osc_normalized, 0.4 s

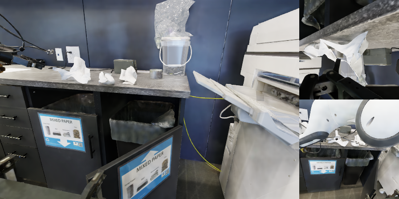R 624 438 78, 59 -69 -42, 76 65 0, 88. Camera 13 -235 162, 93 20 -31, 22 -98 2

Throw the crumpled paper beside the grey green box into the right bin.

[0.169, -0.212, -0.124, 0.000, 0.000, 0.000, -1.00]
